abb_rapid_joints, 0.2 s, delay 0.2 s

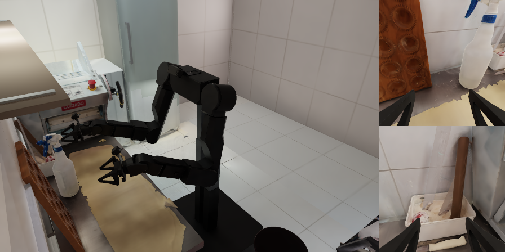R joints -20 6 -5 -91 -1 -6 30, 579 -313 162, 96 -23 -14, -23 -97 1, 63. L joints 15 -5 -9 102 14 -10 -37, 523 100 166, 91 -38 -19, -38 -92 2, 74. Camera 733 1026 867, -50 -72 -48, -82 57 0
T_ROB_R: MoveAbsJ [-20.2,5.8,-5.3,-91.0,-0.6,-6.4,29.7], vmax, fine, tool0;
T_ROB_R: g_MoveTo 63.1;
T_ROB_L: MoveAbsJ [14.6,-4.6,-8.8,102.3,13.7,-9.8,-37.1], vmax, fine, tool0;
T_ROB_L: g_MoveTo 73.7;

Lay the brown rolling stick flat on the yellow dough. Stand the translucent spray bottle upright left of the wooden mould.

T_ROB_R: MoveAbsJ [-27.2,5.9,-6.3,-81.2,0.9,-9.1,24.4], vmax, fine, tool0;
T_ROB_R: g_MoveTo 62.9;
T_ROB_L: MoveAbsJ [20.6,-3.0,-12.0,95.3,15.9,-14.3,-33.6], vmax, fine, tool0;
T_ROB_L: g_MoveTo 74.7;
